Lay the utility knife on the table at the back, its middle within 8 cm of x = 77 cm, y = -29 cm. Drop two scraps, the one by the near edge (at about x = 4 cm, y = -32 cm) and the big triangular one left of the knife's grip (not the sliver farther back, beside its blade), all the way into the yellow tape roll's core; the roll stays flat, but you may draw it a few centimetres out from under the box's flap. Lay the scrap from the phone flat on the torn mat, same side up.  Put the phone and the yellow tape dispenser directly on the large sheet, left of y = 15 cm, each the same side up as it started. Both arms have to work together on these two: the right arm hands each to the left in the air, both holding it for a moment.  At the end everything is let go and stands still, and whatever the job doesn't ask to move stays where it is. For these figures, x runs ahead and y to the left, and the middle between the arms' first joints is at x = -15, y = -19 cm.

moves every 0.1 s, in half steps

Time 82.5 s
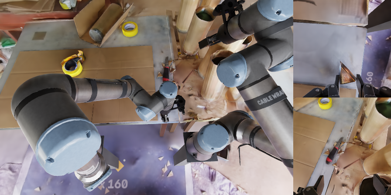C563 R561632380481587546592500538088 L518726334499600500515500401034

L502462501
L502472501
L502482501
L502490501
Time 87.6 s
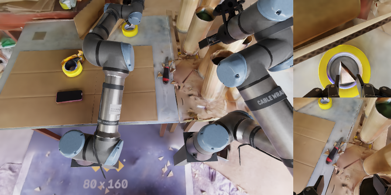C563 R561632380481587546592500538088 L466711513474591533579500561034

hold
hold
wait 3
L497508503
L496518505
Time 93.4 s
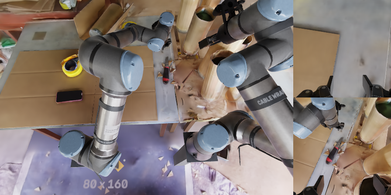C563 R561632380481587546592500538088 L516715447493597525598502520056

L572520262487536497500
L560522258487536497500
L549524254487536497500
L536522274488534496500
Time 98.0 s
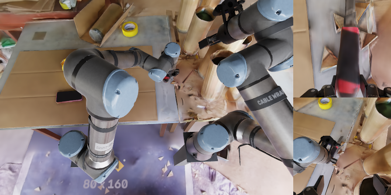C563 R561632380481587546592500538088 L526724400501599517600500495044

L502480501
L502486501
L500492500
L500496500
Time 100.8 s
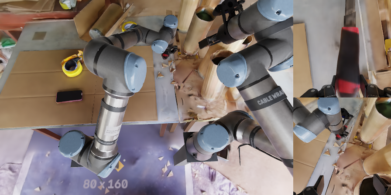C563 R561632380481587546592500538088 L526720446501599517600500491044

L449506706
L435508715500506500490
L419512718500506500490
L411514706500506500490
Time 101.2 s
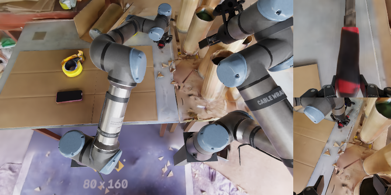C563 R561632380481587546592500538088 L519721471502599517599500489044

L408516683
L411516654
L423514620500504500490
L441512586
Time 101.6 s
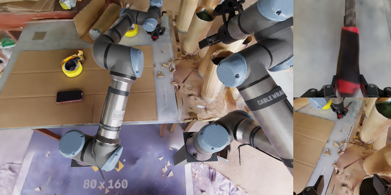C563 R561632380481587546592500538088 L509723491502599517599500487044

L462508554
L478504531
L489502517
L495500509
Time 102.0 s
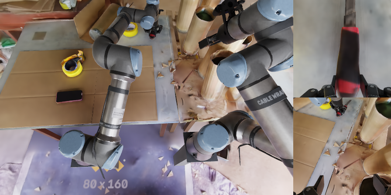C563 R561632380481587546592500538088 L505724496502599517599500486044

L499498504
hold
hold
hold
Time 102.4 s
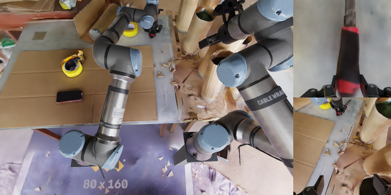C563 R561632380481587546592500538088 L505724497502599517599500486044

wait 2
L501510498
L501520498
L500526500
L500532500
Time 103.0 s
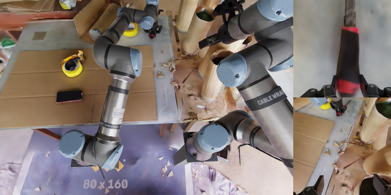C563 R561632380481587546592500538088 L505725496502599517599500486044

L500528500
L500526500
L500522500
L500516500500500500520
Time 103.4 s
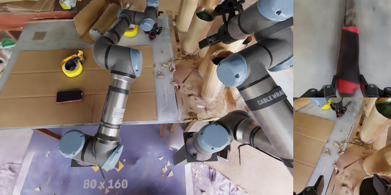C563 R561632380481587546592500538088 L505728496502599517599500486044

L500512500500500500520
L500508500500500500520
L500506500500500500520
L500506500500500500519
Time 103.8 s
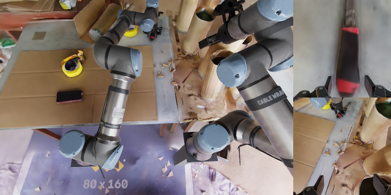C563 R561632380481587546592500538088 L505729496502599517599500487063

L500504500
hold
hold
hold
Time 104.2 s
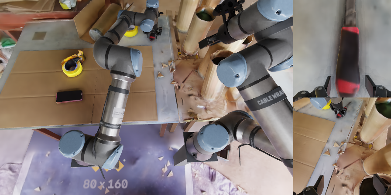C563 R561632380481587546592500538088 L505730496502599517599500487064

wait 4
L500488500
L500476500
L500466500
L500454500
L500446503
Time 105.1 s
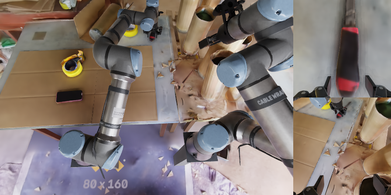C563 R561632380481587546592500538088 L505727496502599516599500487064

L500444503
L500456503
L499466502
L499476502
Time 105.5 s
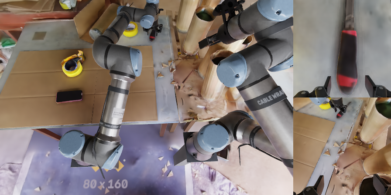C563 R561632380481587546592500538088 L505723496502599516599500487064

L500484500
L499486502
L499488502
L499492502
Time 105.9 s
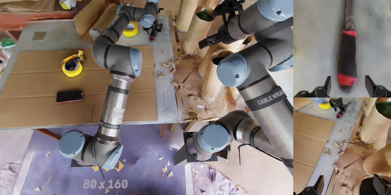C563 R561632380481587546592500538088 L505722496502599517599500487064

L500494500
hold
hold
hold
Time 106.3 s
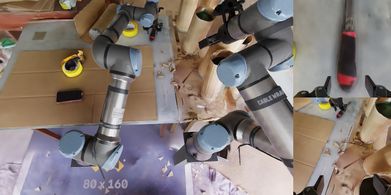C563 R561632380481587546592500538088 L505721496502599517599500487064

hold
L500504500
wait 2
L504502495
L512500479498502499500
L525498450496502499500
L541492415494504501500
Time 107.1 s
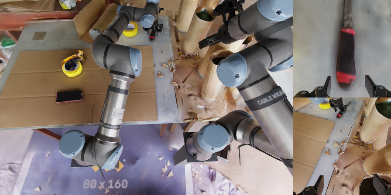C563 R561632380481587546592500538088 L506721494502599516599500486064

L554486376492504501500
L561486339490504500500
L563486304489506501500
L560488273486506501500
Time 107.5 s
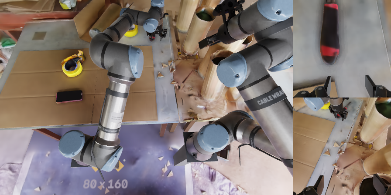C563 R561632380481587546592500538088 L513720477502599512599500484064

L552492249486506501500
L536496300489506501500
L526498290489506501500
L517502282490506502500
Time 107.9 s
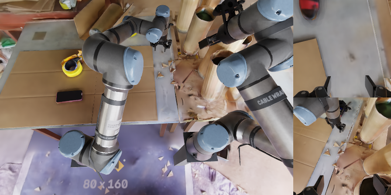C563 R561632380481587546592500538087 L518719450502600507598499482064

L508506267489506504500
L499508263489504504500
L492512278489504504500
L488512308490504502500
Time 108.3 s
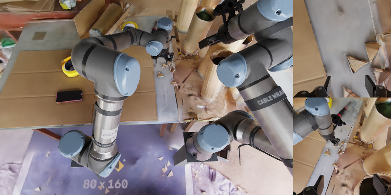C563 R561632380481587546592500538087 L519720423500600502598500480064

L489510355493502502500
L491506406
L496502445
L497500472
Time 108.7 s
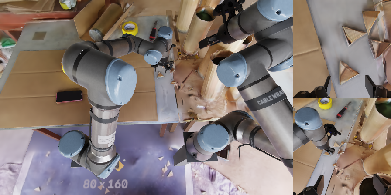C563 R561632380481587546592500538087 L517721409500600500598500479064

L499500486
L501500493
hold
hold
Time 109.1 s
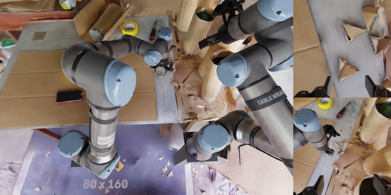C563 R561632380481587546592500538087 L517721408500600500598500479064

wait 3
L500510503
L500520503
L500530503500498500494
L500540500500496500494
